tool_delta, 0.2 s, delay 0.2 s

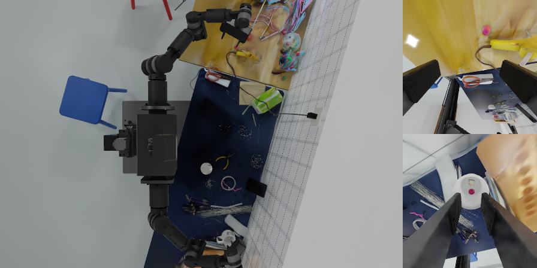R 208 1827 -687, 2 100 0, -63 1 -77, 26. L 204 1841 478, -14 96 -26, 88 -1 -48, 86. Camera 1990, 2 100 -3, 100 -2 0

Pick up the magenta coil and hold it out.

R500500500500500500498 L549533558497528469500
